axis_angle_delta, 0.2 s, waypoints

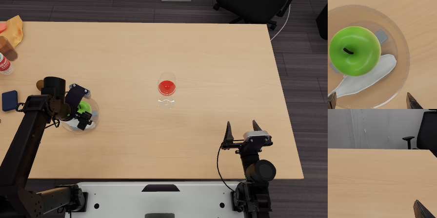R 248 -292 159, 100 7 -2, 7 -100 -3, 88. L 294 307 131, 28 -4 -96, -44 -89 -9, 69. Camera -21 -3 904, 40 -1 -91, -1 -100 1

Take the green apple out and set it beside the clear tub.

right position: 0.0 0.0 0.0
left position: 1.0 3.5 1.2; rotation: -0.91 -0.26 -0.32 6.2; gripper: 8.8
